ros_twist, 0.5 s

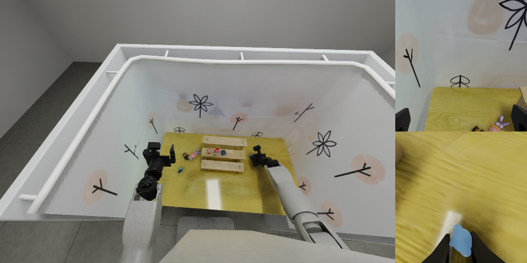R 562 -325 19, 61 23 -76, 36 -93 0, 18. L 452 235 391, 94 -3 -33, -3 -100 1, 89. Base. Head 0 58. Camera 161 62 988, 54 1 -84, 2 -100 -1

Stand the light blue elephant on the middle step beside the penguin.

right_twist: {linear: {x: -0.005, y: 0.020, z: 0.086}, angular: {x: 0.03, y: -0.02, z: -0.02}}
right_gripper: {position: 0.013}
left_twist: {linear: {x: 0.000, y: 0.000, z: 0.000}, angular: {x: 0.00, y: 0.00, z: 0.00}}
left_gripper: {position: 0.090}
cmd_vel: {linear: {x: 0.000, y: 0.000}, angular: {z: 0.000}}
head: {pan: 0.00, tilt: 0.00}
